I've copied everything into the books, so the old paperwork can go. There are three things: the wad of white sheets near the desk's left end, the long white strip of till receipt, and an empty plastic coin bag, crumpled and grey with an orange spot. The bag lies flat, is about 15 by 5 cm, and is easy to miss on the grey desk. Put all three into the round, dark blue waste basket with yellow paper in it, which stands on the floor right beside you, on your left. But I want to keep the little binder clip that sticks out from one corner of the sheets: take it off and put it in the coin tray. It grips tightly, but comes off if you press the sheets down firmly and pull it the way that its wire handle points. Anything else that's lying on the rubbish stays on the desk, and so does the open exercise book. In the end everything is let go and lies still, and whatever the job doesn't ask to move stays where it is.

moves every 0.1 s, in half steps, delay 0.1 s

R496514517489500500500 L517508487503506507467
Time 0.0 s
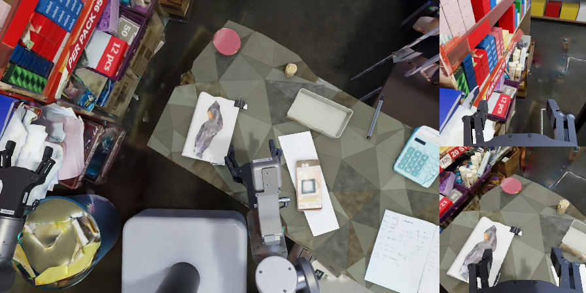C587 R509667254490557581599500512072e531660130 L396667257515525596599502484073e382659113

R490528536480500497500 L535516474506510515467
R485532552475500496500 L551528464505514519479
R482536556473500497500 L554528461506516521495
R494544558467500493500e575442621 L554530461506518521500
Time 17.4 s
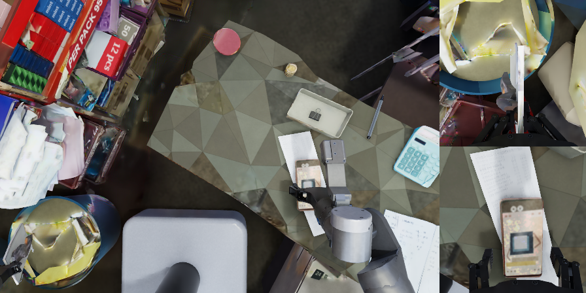C587 R546701230500598521600500502071e576608148 L327751168473596506405474482009e327618129

L515500505
L510500503
L505500502
hold
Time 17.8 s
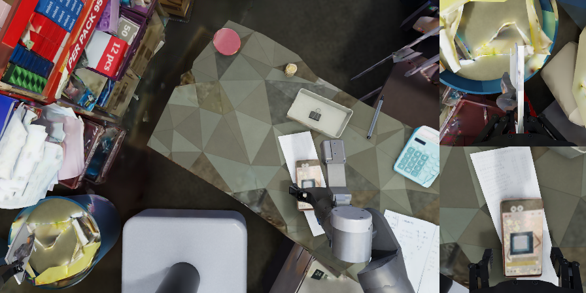C587 R546701230500598521600500502071e576608148 L329752169474596507405476483009e327618129

hold
hold
hold
hold
hold
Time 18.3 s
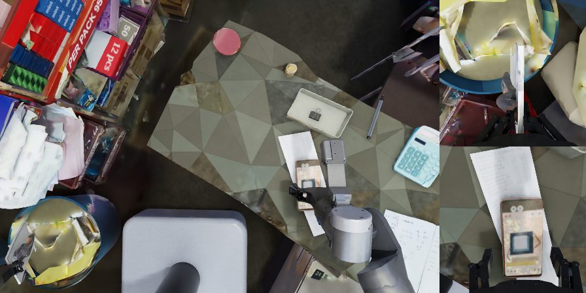C587 R546701230500598521600500502071e576608149 L329752169474596507404476483009e327618129

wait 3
R502518499491500499500 L492522495498504505492
R504536499483500500500 L481544490493508511492
R504542499483500500500 L479558482492508514492
R506538500487502499500 L477560485493508515492
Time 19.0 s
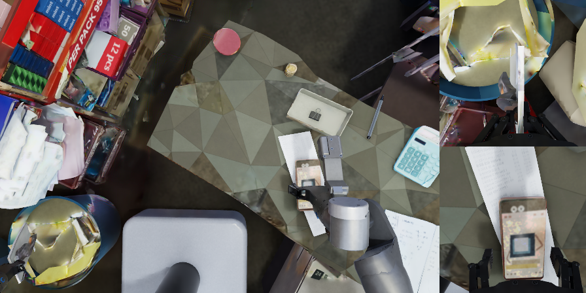C587 R546706230499599513600500502071e575611152 L327757168470595506405470488009e330624129

R504532499491500499500 L477560483494510517492
R502528499 L477562485494510517492
R502518499 L477562483493510515492
R501508497e502490506 L477560485493510515492
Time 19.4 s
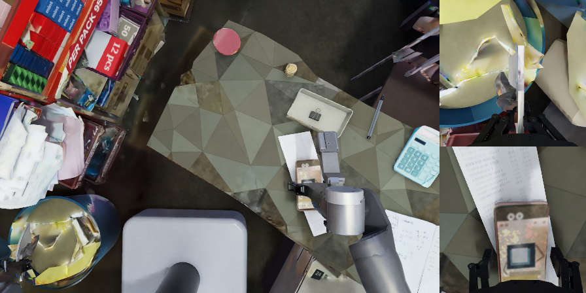C587 R547711230500600508600500502071e573614156 L322770165459591504409459497009e337637129

R500502500500500500478e502484506 L491560486493508515492
R504500499502500499478 L508560488494506513492
R502502499500500500486 L536546493498504505492
R502502499499500498489 L552532496
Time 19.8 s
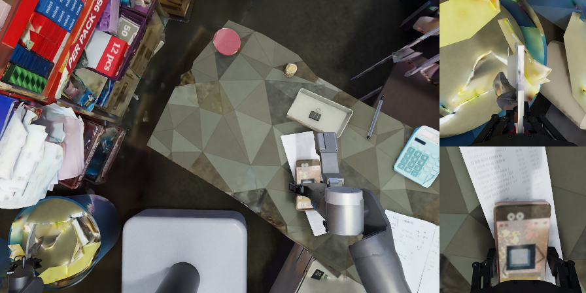C587 R546712230499600509600500502062e573613156 L321781162451587503413451504009e348648133

R504478500499500498489 L557530498
R508454499500500500489 L559534499
R530460506503494501490 L556538501
R548480510503490501490 L553540499
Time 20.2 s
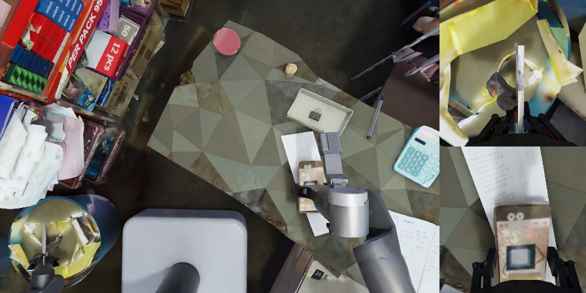C587 R548707230500600508600500503062e574611155 L333788162451587503413450505009e357654135

R562496507500490500490e506478498 L549540499
R562500507500490500490e505478502 L549542499
R563502504499490498490 L528524500499500503537
R562502505499490498490 L509506501499500503537
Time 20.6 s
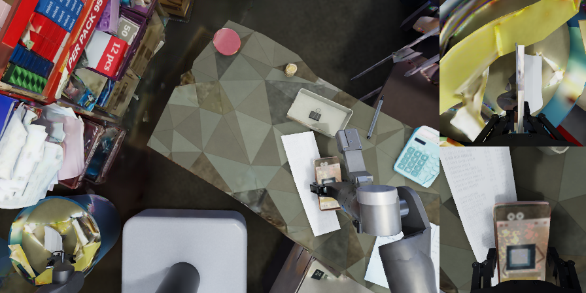C587 R560706231499600508599500512062e575607155 L343796162451587503413451504012e369660139

R557500504500490500490 L494498500501500502529
R557500504500492500490 L496500500500500500510
R536500504 L506480500
R511498502 L518464502
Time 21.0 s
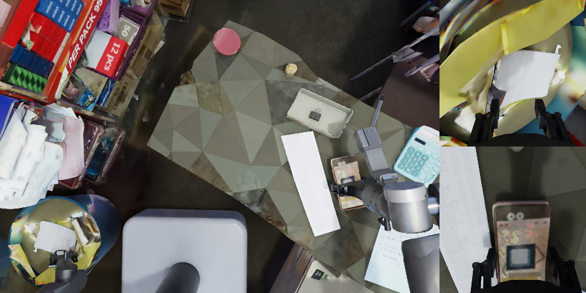C587 R571707231498600508598500519062e575606155 L343796162450586503414450505044e370661140

R497498503 L523466500
R497498503 L516484498
R499498503e501486504 L512486498
Re502484506 L512482498
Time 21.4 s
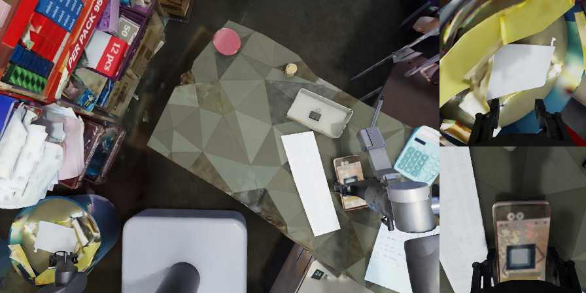C587 R571707232498600508598500518062e575606155 L346790163450586503414450505044e364658135

L512484498
L510486498
L507488497
L507488497
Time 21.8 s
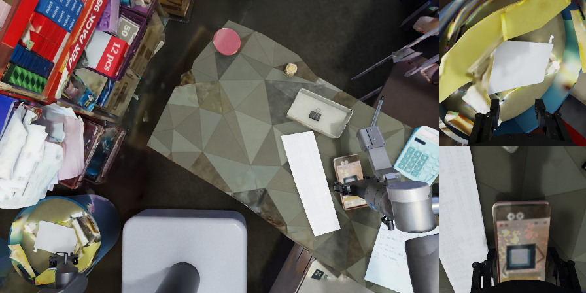C587 R571707232499600508598500519062e575604156 L348787163450587503414450505044e361657134

L507488497
L507490497
L503494497
L500498496
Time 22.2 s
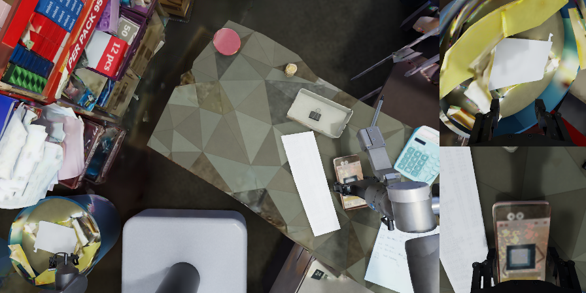C587 R571707232498600508598500519062e575604156 L350784163450587503414450505044e360656132

hold
hold
hold
hold
hold
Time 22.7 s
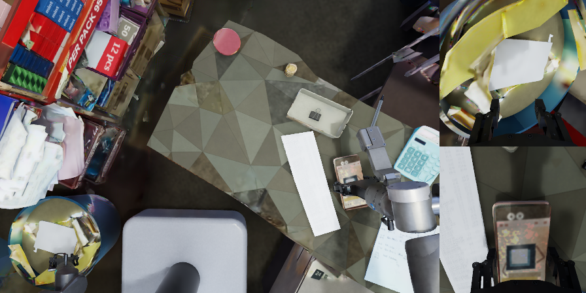C587 R571707232498600508598500519062e575604156 L350784163450587503413450505044e359655132

hold
R500512500 L513488506504490494505
R500524500 L526474512506480487505
R499534496 L533464520508474482500
R499534496 L534460522510470481500
R499520496500500500514 L534460523512470481500
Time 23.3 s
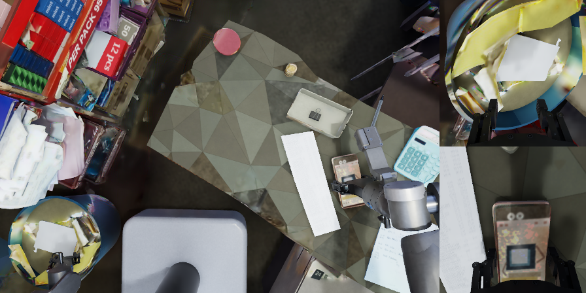C587 R571711232498600509598500519062e575605157 L355779165459591499410459489049e355653129

R499508498500500500511 L536460523512470481500
R499502498500500500508 L536460521510470481500
L536460521509470479500
R497474499 L534460522512470481500
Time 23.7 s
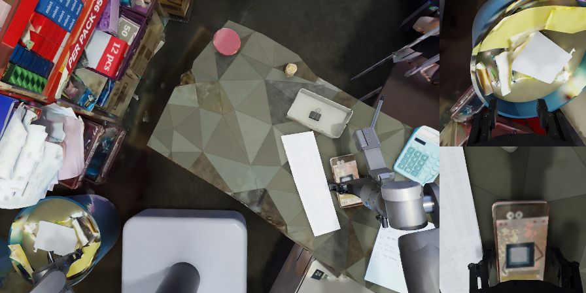C587 R571712232498600509598500519071e574605158 L363771169473596498410474466049e351649124

R497444499e508470488 L532460522510470481500
R475446501499498498500e508474493 L535460519510470481500
R454468496496496495500 L532458524510470481500
R436488494496494495460 L535460519510470481500
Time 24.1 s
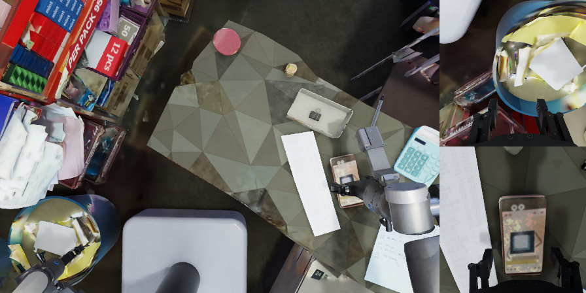C587 R568704231500600508598499519071e575602156 L371762173488599501417490445049e348646120

R437494498496494495460 L532460522510470481500
R433500491494494496471 L535460519510470481500
R435500492496494495490 L532458522510468481500
R435500492496494495500 L537460518509468479500
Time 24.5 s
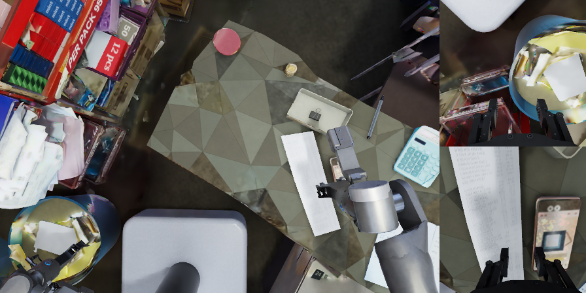C587 R556703231504600505598495521032e574603159 L378754178501600506432505427049e348643114

R435500492496494495500e490496529 L536460521510470481500
R438500493496494495500e487492535 L537460520510470481500
R445498495495494493500 L537460520512468481500
R467500497 L535460519510468481500
